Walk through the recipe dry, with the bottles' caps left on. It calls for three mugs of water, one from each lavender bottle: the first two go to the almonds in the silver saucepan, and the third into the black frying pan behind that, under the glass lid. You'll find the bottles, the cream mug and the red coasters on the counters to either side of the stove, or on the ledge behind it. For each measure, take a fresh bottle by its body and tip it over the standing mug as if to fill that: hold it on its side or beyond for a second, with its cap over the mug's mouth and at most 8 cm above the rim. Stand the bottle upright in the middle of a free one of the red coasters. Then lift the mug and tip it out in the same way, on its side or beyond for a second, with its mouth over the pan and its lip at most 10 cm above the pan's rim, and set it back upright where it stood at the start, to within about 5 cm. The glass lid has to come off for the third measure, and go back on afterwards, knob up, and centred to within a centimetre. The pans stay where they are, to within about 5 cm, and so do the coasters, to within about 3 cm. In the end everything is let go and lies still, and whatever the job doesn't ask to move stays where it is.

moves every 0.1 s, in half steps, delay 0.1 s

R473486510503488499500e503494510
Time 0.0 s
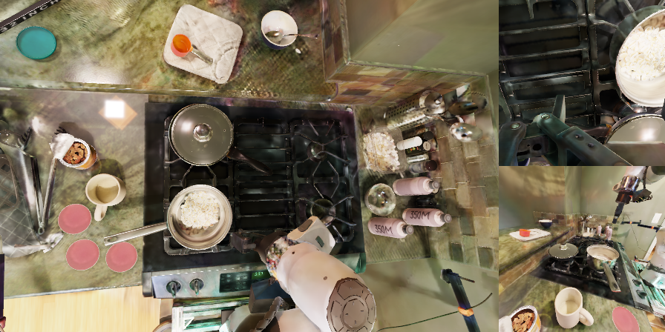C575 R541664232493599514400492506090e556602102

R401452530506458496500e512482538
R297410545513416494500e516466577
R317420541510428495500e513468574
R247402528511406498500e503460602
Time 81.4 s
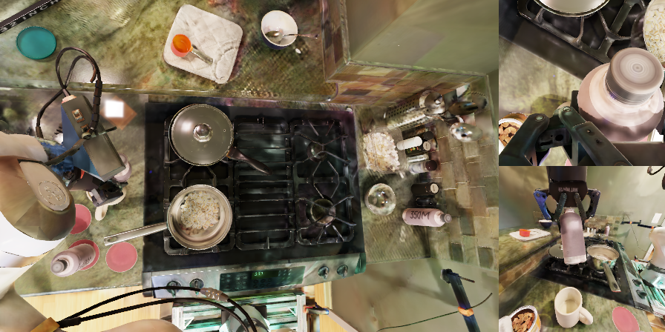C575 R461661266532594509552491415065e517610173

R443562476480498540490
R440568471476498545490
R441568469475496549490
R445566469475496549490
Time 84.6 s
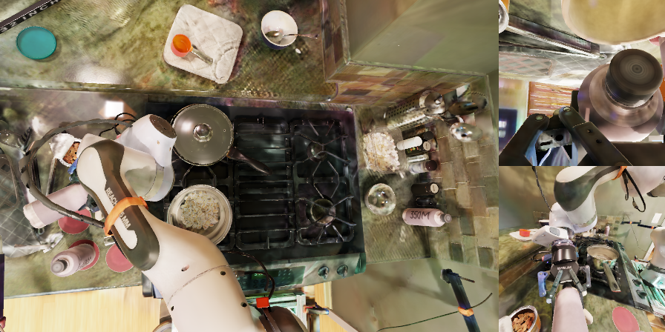C575 R427701252435563458553499415065e526613184

R503494497
hold
hold
hold
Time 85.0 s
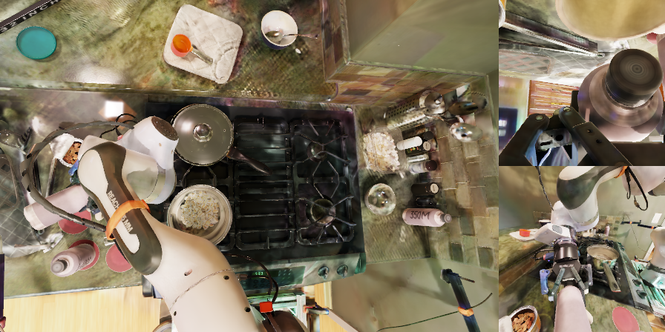C575 R428699251434563459553500415065e526612183

R497504501
R497502503
R497502503
R499502504
R499502504
R499502504
R499502504
R497502503
R499502504
R497502503
R497502503
R497502503
R497500503
R497498503
R497498503
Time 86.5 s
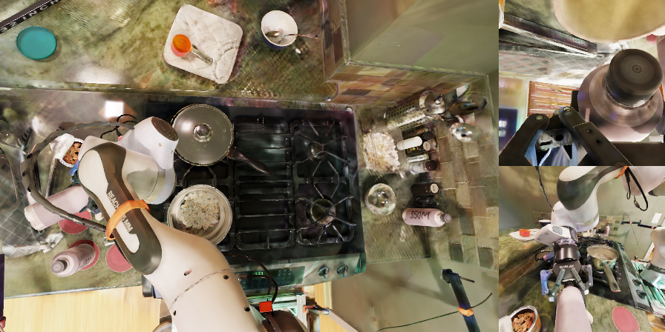C575 R428700251434563459553500415065e526612183

hold
hold
hold
hold
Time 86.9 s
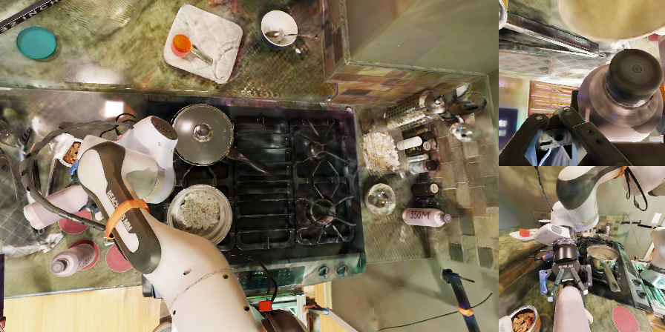C575 R427700252434563459553500415065e526612183

hold
R518478498511494491490
R535456497522490484490
R553438493534484474490
R565424488541482467490
R568418481543482466490
R567420476545484467490
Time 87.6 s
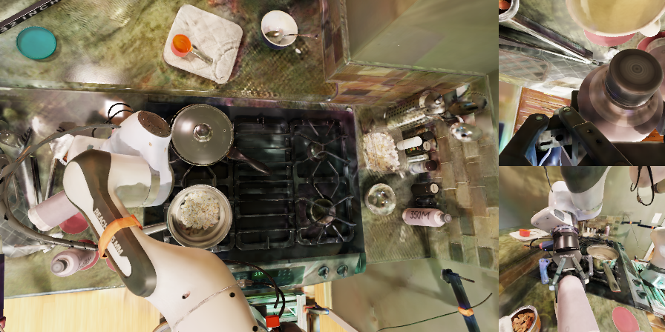C575 R433691253446577466562508422065e529607177

R566426468545484467490
R565432459543484466490
R562434449543484466490
R557432443544484469490
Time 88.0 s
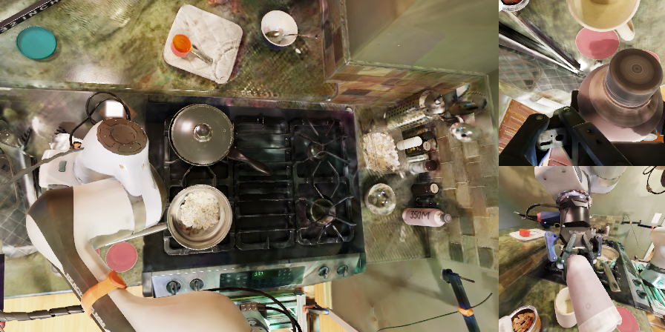C575 R438680250460589478570514430065e533602169

R553434438544482469490
R549436430544482471490
R547444425546482471490
R544450422546482471490
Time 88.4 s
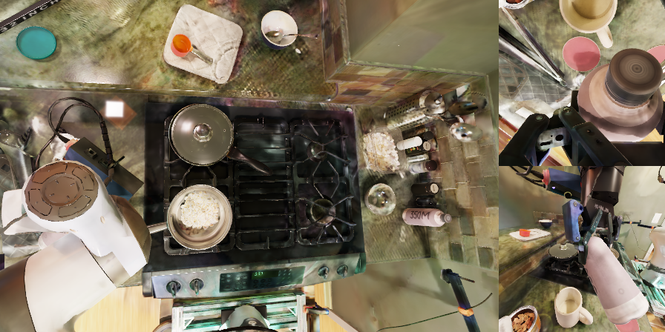C575 R443669243476597494579516441065e539597158

R544460420546482471490
R545468418548480472490
R545480418547480474490
R547488419547480474490
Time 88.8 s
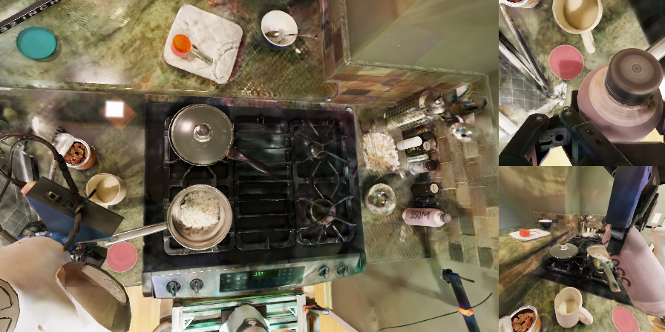C575 R445662231490599514588515455065e546594149

R545504416549482474490
R545516416550482477490
R543536417549480479490
R544548422551480481490
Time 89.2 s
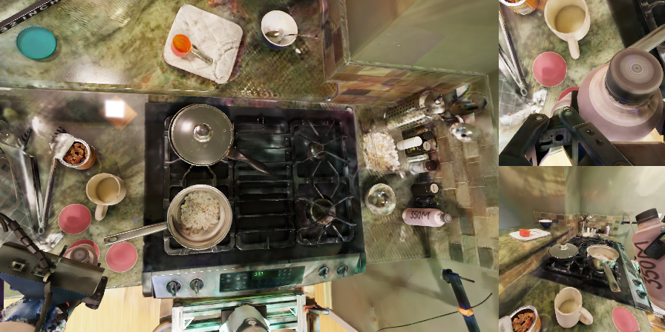C575 R448662218501594534594511468065e553593140

R539540448538486488490
R538548456537486490490
R534554463541484491490
R531546472536486493490
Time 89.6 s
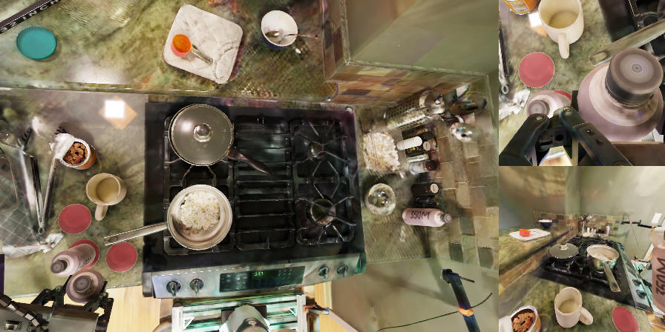C575 R450669208505586551597507478065e557593134

R526560473536482493490
R524566481536480493490
R522564486534480495490
R519572500529480495490
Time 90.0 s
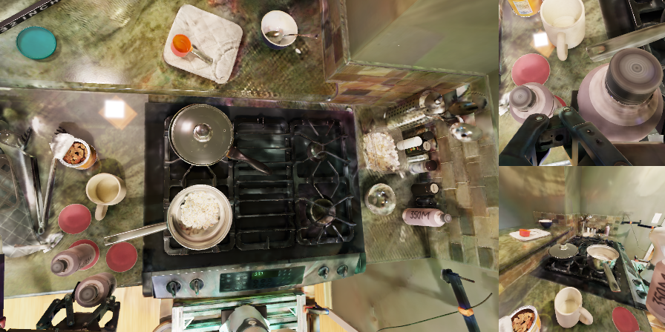C575 R451680203504575566599504489065e558593131

R514576515527480494490
R509582529525480494490
R508566526518484496490
R502562532511488498490
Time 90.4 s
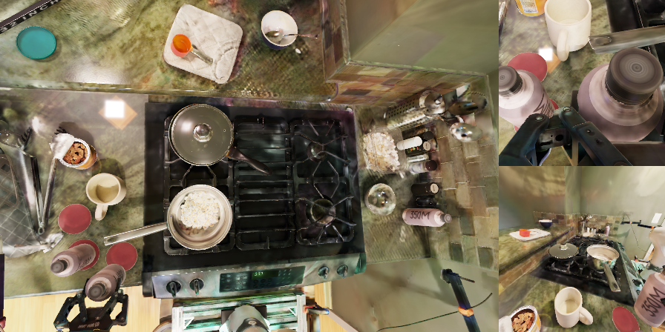C575 R452690205501568574600501498065e556593131

R497552535508492501490
R493546538508494501490
R495542534506494502490
R494532523504496501490
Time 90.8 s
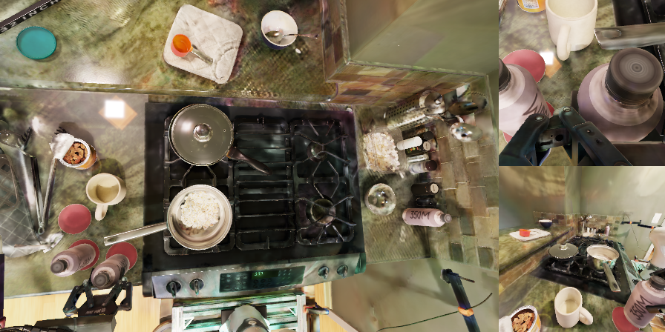C575 R452698209499566576600499502065e551593135

R497526516
R496520511
R495516509505498504490
R495516509505498504490
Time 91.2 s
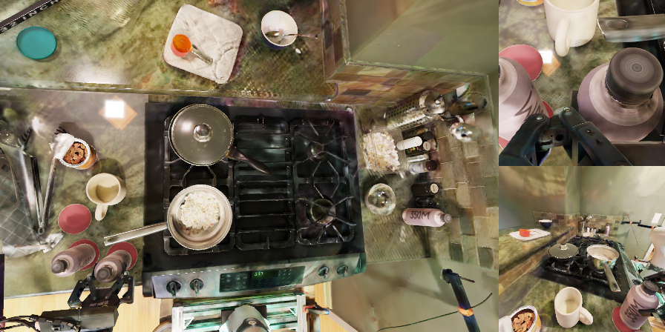C575 R452703211500566575600498502065e547593138

R496516507505498504490
R496516507503496503490
R496516507503496503490
R497510508503496503490
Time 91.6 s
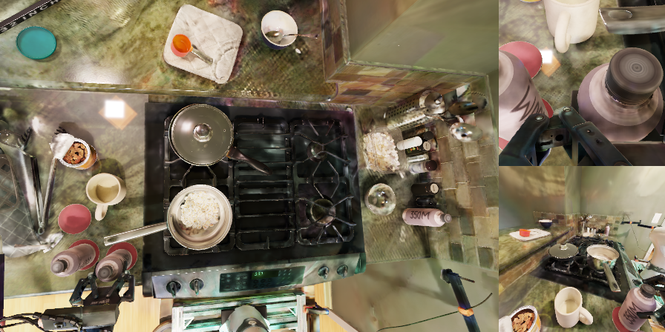C575 R452706211499566576600498502065e546593139

R497504508505498504490
R497500508505498504490
R498496506505498504490
R498496506
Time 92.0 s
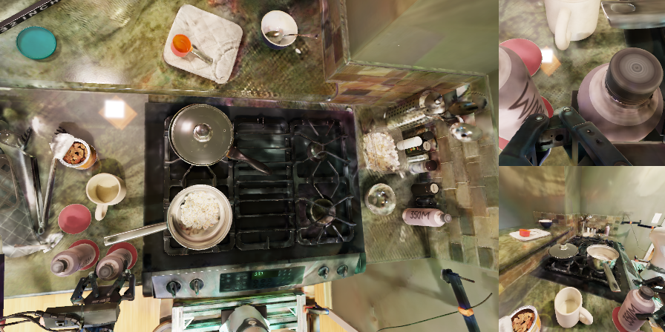C575 R452708211499566576600498502065e545594140

R498494506
R500496506503498503525
R501498503501498503525
R504500501500498500525
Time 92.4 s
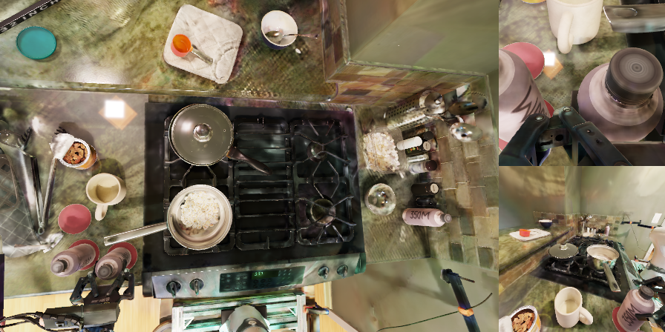C575 R451707212498564577600500503068e545594140

R504500499500500500517
R505500498500500500507
R505500498
R505500498
